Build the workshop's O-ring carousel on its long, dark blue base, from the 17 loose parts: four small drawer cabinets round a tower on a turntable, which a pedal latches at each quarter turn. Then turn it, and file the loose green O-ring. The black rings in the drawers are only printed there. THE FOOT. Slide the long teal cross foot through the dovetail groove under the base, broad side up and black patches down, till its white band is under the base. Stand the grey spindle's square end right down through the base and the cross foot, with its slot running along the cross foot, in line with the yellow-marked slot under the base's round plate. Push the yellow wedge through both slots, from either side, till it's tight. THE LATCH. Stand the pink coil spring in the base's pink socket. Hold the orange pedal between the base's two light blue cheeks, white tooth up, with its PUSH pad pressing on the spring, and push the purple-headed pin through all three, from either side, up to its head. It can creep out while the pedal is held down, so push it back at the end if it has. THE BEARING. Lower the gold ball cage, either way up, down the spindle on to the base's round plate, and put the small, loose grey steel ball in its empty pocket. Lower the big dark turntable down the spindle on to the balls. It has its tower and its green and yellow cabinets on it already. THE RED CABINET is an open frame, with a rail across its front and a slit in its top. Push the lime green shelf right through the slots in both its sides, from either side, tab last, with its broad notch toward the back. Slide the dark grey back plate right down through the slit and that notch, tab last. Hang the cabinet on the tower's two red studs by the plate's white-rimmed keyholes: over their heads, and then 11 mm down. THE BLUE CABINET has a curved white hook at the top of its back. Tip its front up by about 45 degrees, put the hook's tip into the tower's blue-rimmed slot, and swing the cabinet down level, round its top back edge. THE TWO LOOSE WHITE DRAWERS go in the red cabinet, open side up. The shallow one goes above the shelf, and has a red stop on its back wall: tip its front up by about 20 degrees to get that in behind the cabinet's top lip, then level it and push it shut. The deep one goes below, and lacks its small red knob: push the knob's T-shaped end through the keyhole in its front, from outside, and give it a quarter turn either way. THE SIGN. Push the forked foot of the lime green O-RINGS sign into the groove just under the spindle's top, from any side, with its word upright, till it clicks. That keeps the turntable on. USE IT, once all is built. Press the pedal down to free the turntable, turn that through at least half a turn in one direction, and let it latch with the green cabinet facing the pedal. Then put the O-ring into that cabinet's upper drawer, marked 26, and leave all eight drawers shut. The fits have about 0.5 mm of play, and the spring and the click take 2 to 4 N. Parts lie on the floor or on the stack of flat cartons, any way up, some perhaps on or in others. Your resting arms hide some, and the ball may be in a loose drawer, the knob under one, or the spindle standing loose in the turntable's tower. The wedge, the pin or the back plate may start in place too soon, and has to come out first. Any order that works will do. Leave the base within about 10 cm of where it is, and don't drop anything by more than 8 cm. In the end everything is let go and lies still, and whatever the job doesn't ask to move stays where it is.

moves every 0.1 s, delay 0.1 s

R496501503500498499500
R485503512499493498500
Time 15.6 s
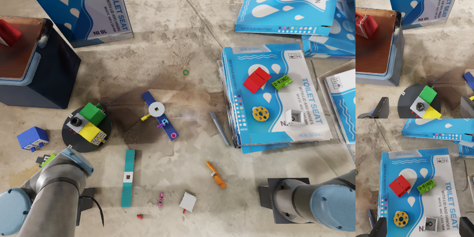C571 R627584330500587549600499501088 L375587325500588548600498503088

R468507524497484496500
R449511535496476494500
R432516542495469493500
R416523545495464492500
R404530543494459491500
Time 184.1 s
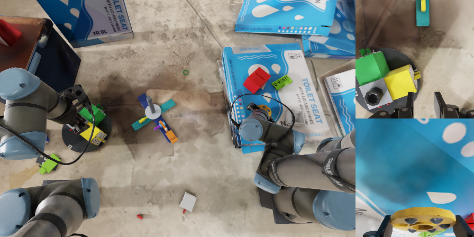C571 R607699331552570549431501572076 L413667302502600501558500418028

R499451500498484501490
R499451501498483502490
R499469500499489501490
R500487500499495500490
hold
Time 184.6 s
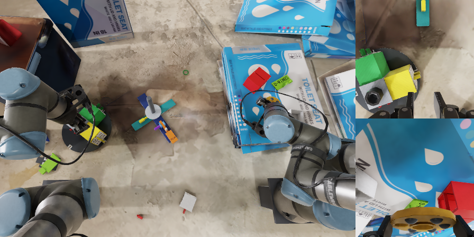C571 R606680331540572557418501557076 L413667302502600501558500418028

hold
hold
hold
R493499503
R474496510500496501490
R446492519500492501490
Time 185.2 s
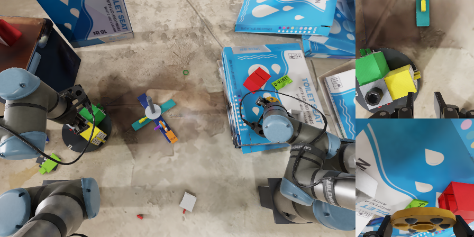C571 R605679332540572557417501556076 L413667302502600501558500418028

R417488526499487501490
R393487530499484500490
R374488529499481500490
R360492525500479500490
R353495518501478501490
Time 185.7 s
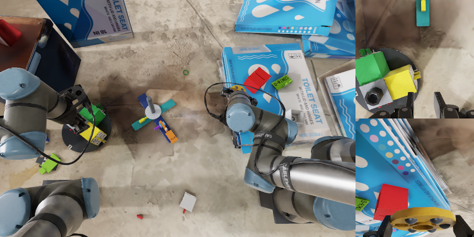C571 R554674345523573564406500533076 L413667302502600501558500418028

R351501509501478500490
R355505500501479500490
R365509492501480500490
R381511487502482500490
R402512484502484500490
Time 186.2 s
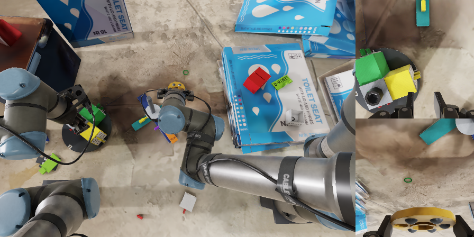C571 R490676344500572570400499501076 L413667302502600501558500418028

R426510485501488499490
R455507489501493500490
R480504495
R496502498
hold
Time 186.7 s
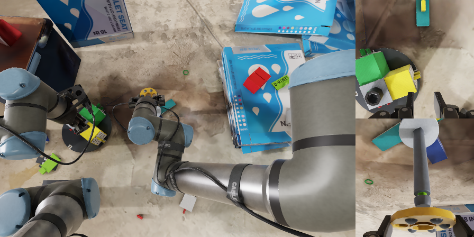C571 R470678340492571570401499490076 L413667302502600501558500418028

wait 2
R500503500
R500506500
R499507499500500499490
R500507499
R500506499
R500506500
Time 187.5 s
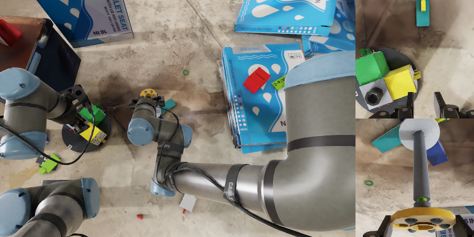C571 R469681340493571570401500490076 L413667302502600501558500418028

R500506500
R500505500
R500505500
R500504500
R500504500
